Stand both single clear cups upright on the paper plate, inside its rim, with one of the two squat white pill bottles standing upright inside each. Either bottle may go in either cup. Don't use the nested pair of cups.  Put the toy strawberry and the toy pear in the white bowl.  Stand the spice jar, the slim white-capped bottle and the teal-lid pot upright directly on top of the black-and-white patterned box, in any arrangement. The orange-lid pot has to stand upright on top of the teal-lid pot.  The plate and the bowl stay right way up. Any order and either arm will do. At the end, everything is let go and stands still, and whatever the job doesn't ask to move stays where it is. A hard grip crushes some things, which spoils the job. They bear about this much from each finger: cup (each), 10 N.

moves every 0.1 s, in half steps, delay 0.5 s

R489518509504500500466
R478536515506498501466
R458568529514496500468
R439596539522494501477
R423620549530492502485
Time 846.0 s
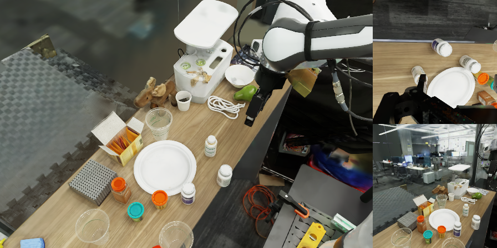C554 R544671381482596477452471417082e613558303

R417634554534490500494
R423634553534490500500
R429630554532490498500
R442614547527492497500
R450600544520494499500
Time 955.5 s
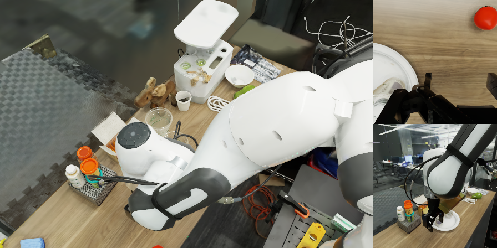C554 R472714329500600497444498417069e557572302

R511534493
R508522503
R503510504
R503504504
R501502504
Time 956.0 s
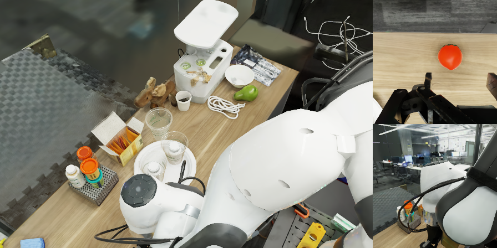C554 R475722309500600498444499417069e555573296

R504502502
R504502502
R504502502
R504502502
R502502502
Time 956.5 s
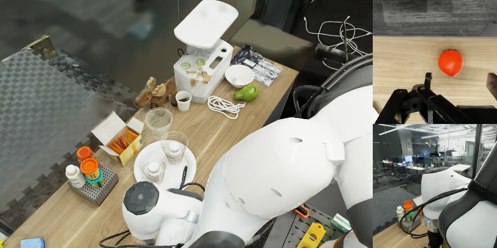C554 R476724309500600499443499418069e554574295

hold
hold
hold
hold
R500520502
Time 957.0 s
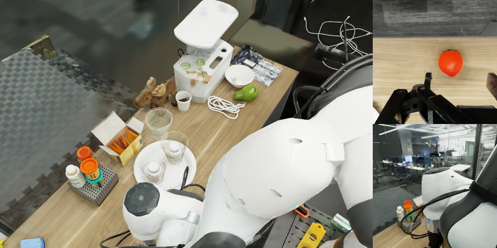C554 R476724309500600500442500418069e554574295

R500540502
R500560502
R500574500
R497574496
R493568495
R487552494
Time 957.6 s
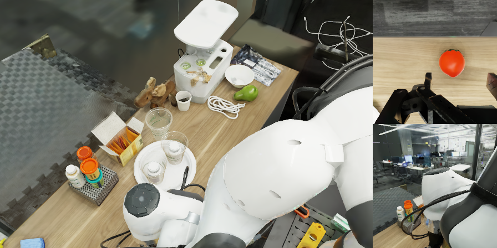C554 R476726310500600501442500418069e552576295

R485538494494500501500
R483522494494500501500
R485512494494500501500
R485504494494498501500
R487502494494498501500
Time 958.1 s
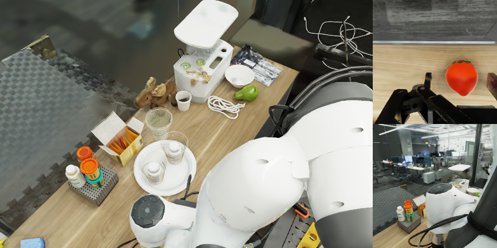C554 R478738310501600503443503418069e546581294

R489502495494498501500
R489502493494500501500
R491502495
R494502497
hold
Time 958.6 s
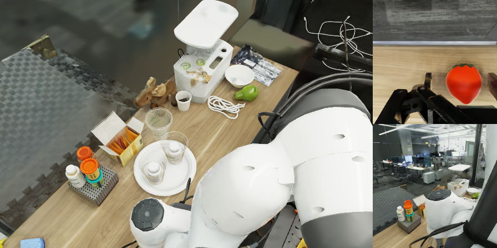C554 R477740310500600503443502418069e544584295

hold
hold
hold
hold
R502500500500500498460
